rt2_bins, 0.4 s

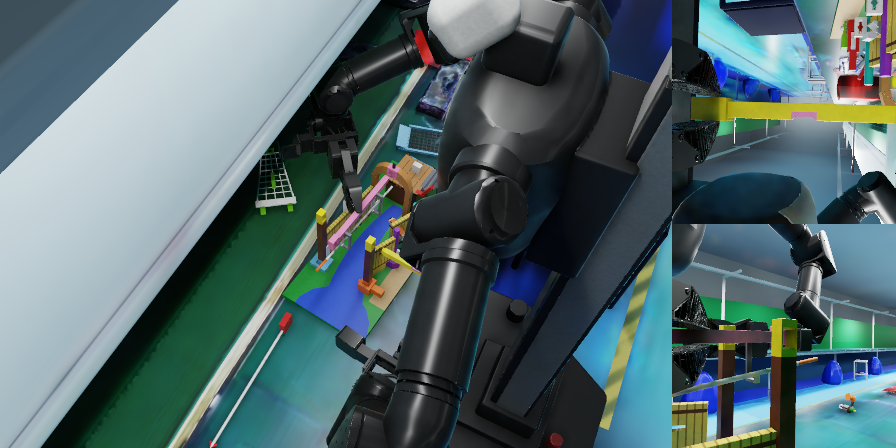R 245 34 188, -64 77 1, 1 2 -100, 12. L 6 119 188, -11 -99 0, 0 0 100, 20. Camera -68 731 1265, 26 -50 -83, -89 -46 0

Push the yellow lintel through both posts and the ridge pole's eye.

0 127 122 127 128 128 128 255 128 128 128 128 128 128 231
